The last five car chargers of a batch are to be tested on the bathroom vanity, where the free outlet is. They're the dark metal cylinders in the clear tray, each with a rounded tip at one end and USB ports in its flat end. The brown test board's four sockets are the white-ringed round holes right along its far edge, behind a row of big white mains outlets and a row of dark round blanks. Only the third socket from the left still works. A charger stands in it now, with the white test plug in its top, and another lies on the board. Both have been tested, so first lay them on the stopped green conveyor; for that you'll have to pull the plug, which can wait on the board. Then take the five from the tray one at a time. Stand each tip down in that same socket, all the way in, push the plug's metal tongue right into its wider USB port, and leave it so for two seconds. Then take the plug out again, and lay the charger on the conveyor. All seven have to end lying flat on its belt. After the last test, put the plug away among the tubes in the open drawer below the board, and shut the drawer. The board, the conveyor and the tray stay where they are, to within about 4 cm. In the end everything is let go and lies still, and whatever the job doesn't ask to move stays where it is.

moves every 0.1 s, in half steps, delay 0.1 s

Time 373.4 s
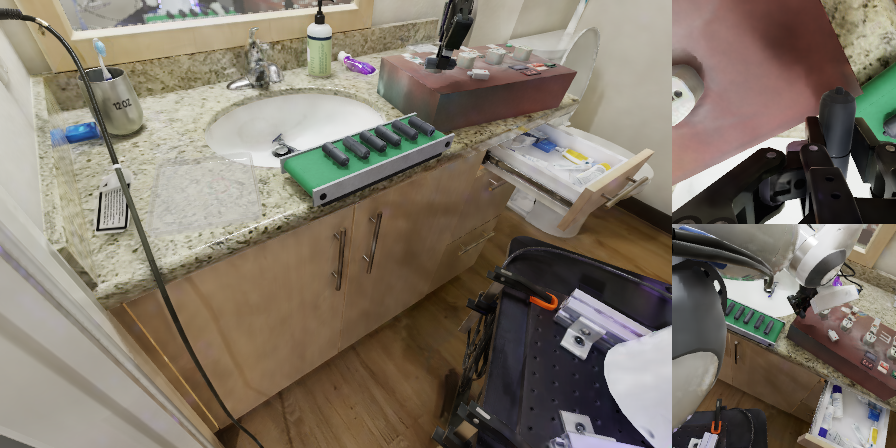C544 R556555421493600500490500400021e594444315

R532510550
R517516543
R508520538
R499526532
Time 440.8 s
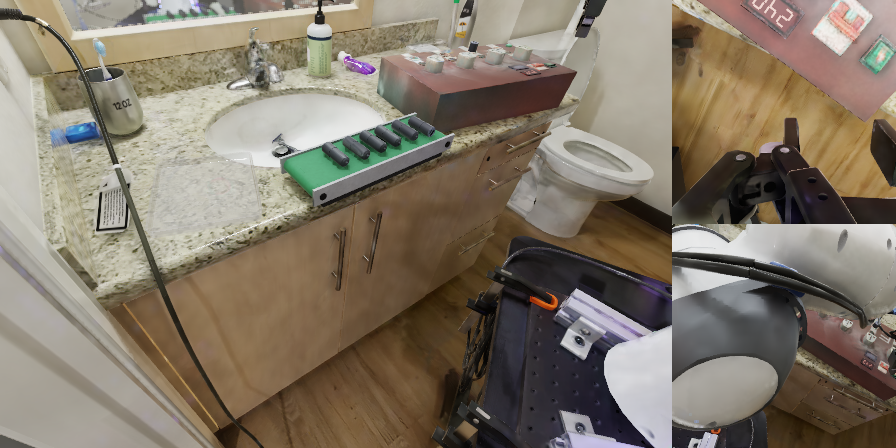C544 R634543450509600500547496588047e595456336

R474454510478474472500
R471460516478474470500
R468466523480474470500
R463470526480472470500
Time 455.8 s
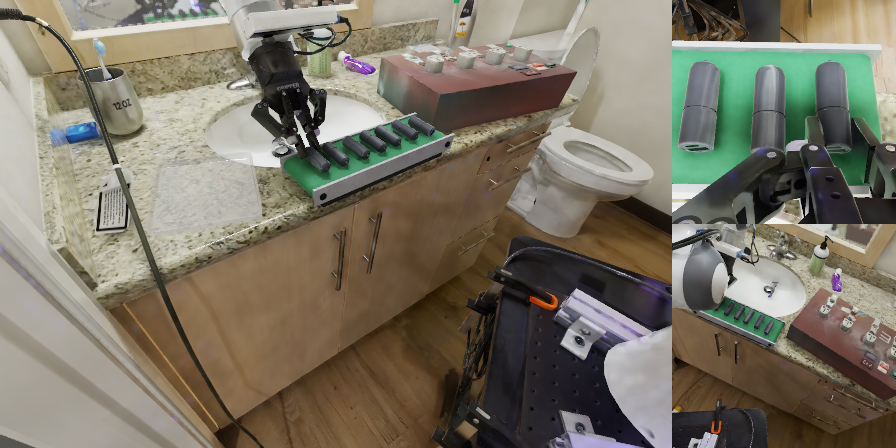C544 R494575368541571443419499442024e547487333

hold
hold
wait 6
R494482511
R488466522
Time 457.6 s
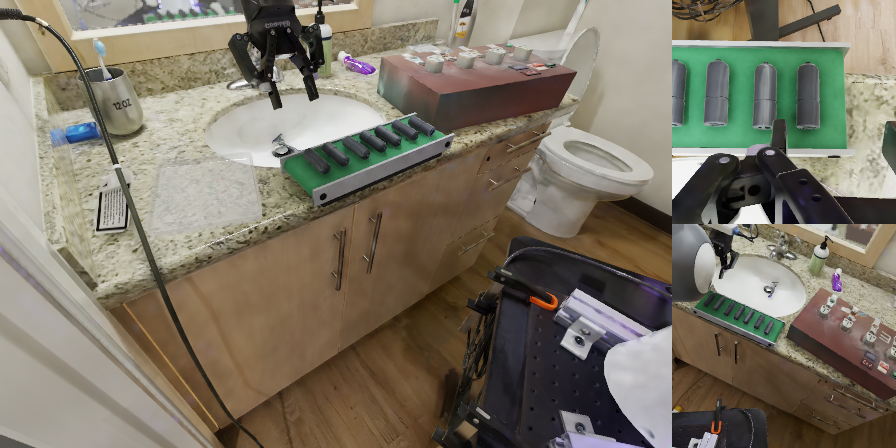C544 R488555373530585457419500442064e554471325

R539442470526500516519
R536472475515500510510
R531500487507500505500
R521516497
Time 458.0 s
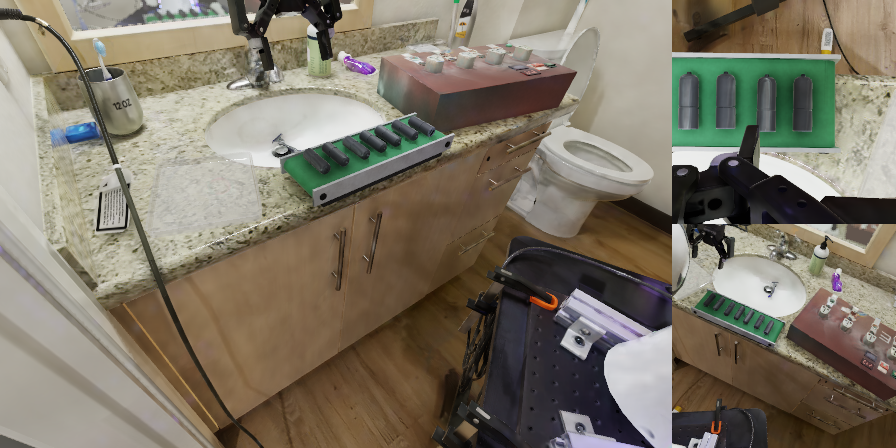C544 R491543369523592467419500442088e563456315

R514520504
R509514506
R508504503
R504496501
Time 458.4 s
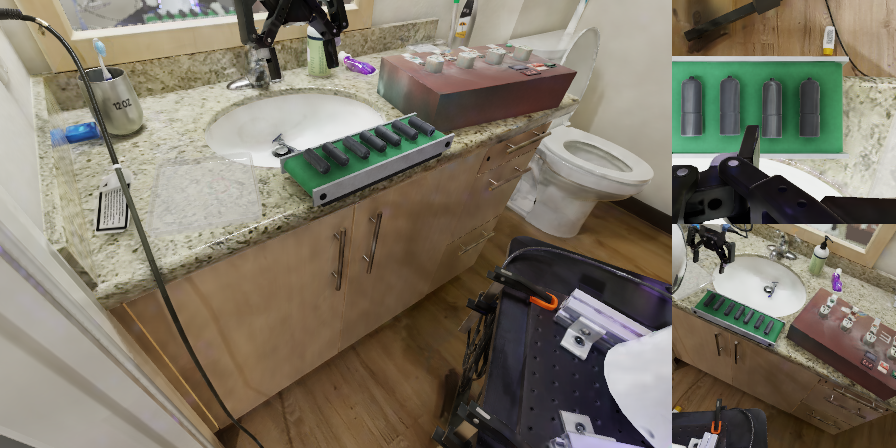C544 R493546369523592468418500443088e565454314

R502492500
R500494500
hold
hold
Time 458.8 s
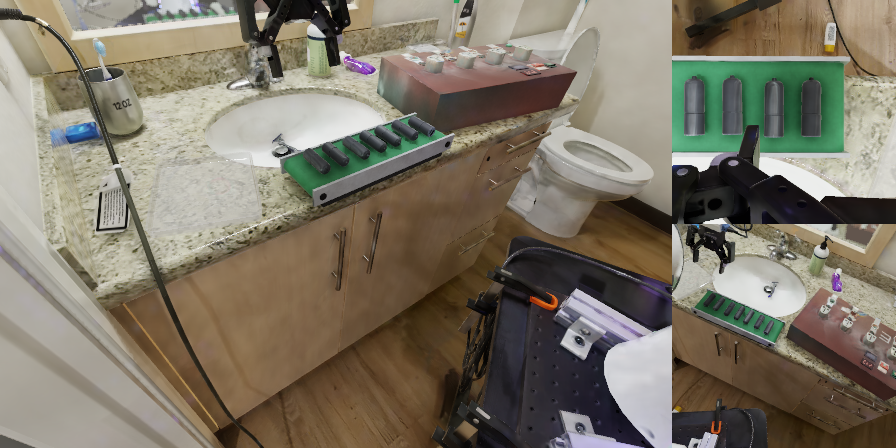C544 R493545368522593469418500442088e566453313

R500504502
R500504502
hold
hold
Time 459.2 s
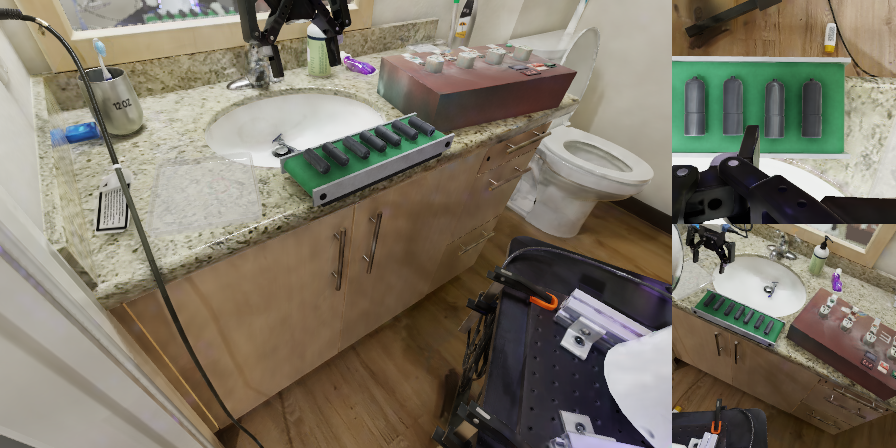C544 R494545368522592469419500442088e566453313

hold
hold
hold
hold
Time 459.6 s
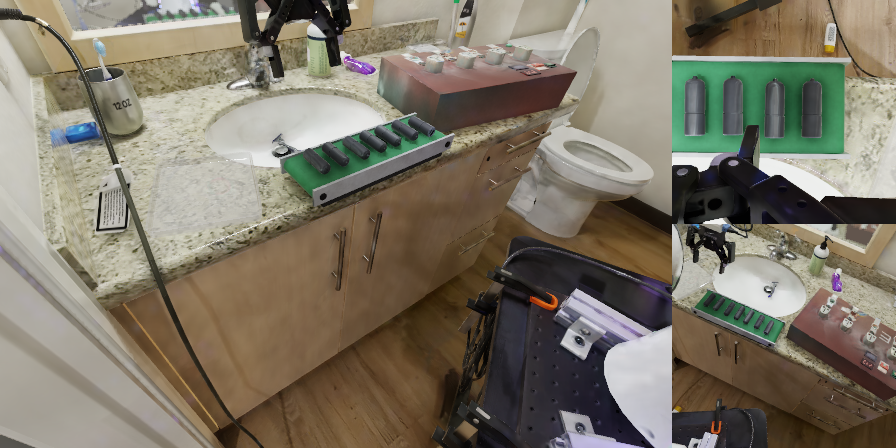C544 R494545368522592469419500442088e566453313

hold
hold
hold
hold
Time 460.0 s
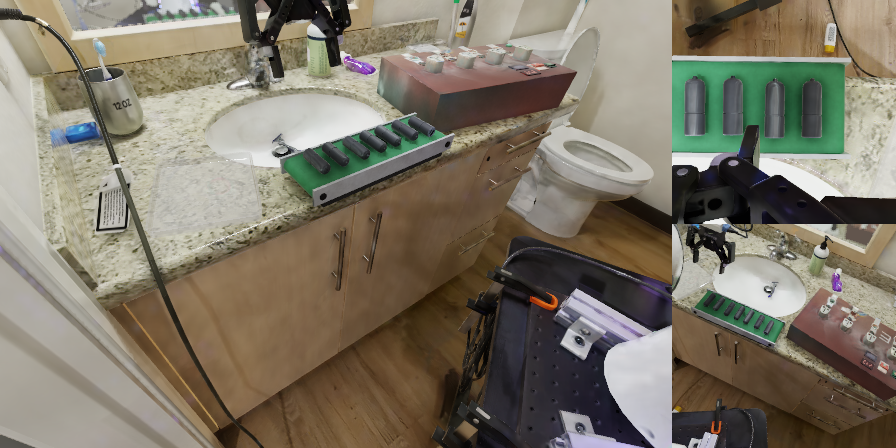C544 R494545368522592469419500442088e566453313

hold
hold
hold
R498498502
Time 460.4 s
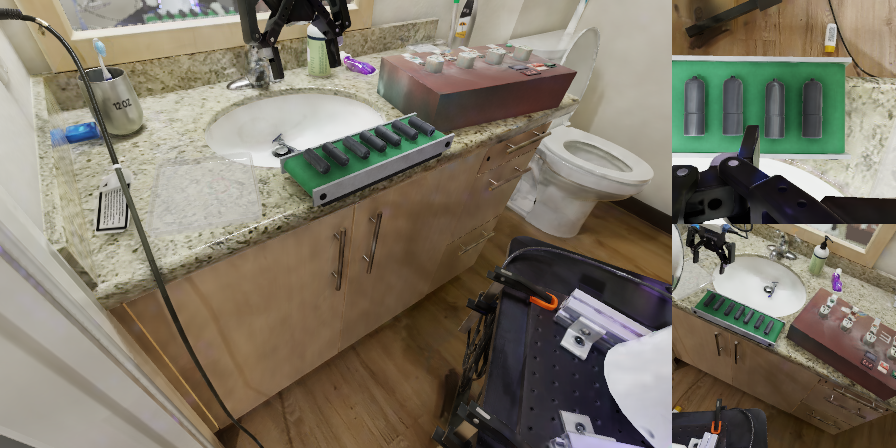C544 R494546368522592469419500442088e566453313

R498498502
done
